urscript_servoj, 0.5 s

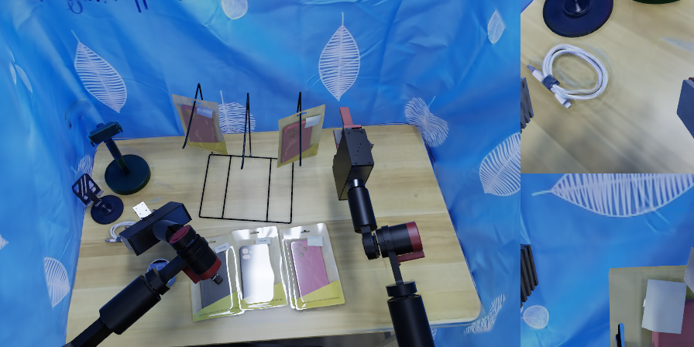R joints 116 -95 -102 -80 -21 19 112, 622 -178 294, 99 11 -3, -3 1 -100, 70. L joints -97 -105 137 -83 48 103 -80, 452 293 95, 42 53 -74, 68 -72 -13, 70. Camera 62 -16 1005, 51 2 -86, 4 -100 0
servoj([2.0222, -1.6581, -1.7834, -1.3955, -0.3733, 0.3385, 1.9624]) # right
rq_move(0) # right
servoj([-1.6921, -1.8340, 2.3855, -1.4465, 0.8383, 1.7903, -1.3915]) # left
rq_move(1) # left

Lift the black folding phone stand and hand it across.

rq_move(3) # right
servoj([-1.9207, -1.8351, 2.2912, -1.0027, 0.8268, 1.7575, -1.8103]) # left
rq_move(0) # left
